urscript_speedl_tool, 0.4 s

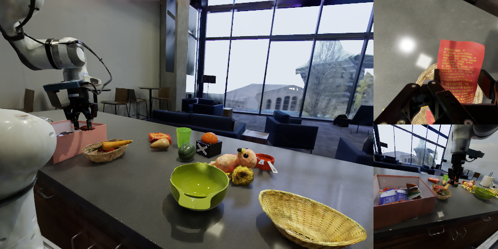R -421 204 728, 13 98 -15, -98 15 11, 55. Camera 382, 1 23 97, 100 -4 0

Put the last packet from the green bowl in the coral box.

speedl(in_tool([-0.035, 0.114, -0.024, 0.03, 0.03, 0.10]), a=5)
rq_move(100)
